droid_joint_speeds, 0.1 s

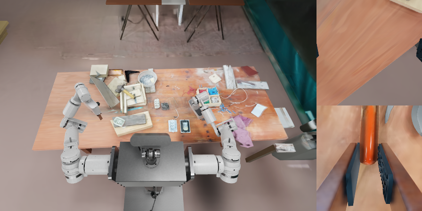R joints -45 73 58 -78 18 109 85, 506 -382 36, 13 -27 -96, -90 -44 0, 16. L joints -142 -66 123 -106 -63 133 -14, 408 426 227, -6 -2 -100, -66 -75 6, 94. Camera -165 -22 1336, 51 -1 -86, -1 -100 1

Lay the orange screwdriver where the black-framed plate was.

[0.00, 0.05, -0.03, -0.10, -0.01, 0.10, 0.07, 1.00, 0.00, 0.00, 0.00, 0.00, 0.00, 0.00, 0.00, 0.00]
